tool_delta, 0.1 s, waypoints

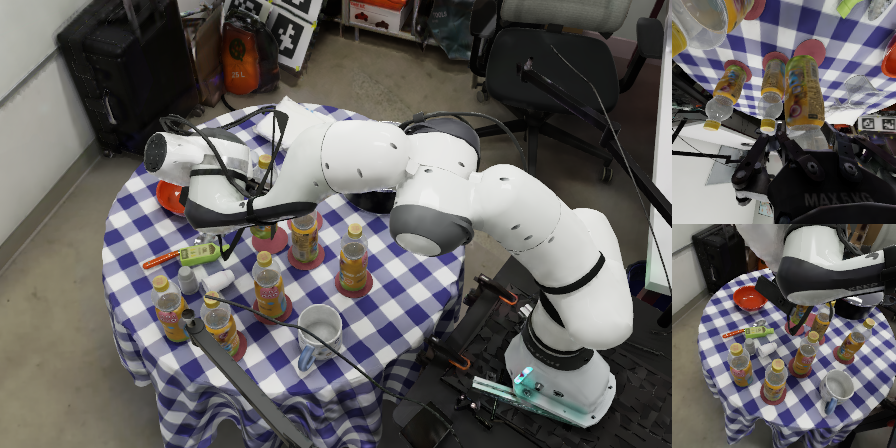R -154 1049 908, 46 78 42, -70 3 71, 59. Camera 1276, 0 79 61, 100 0 0

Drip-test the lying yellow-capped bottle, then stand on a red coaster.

R545533586500473505460
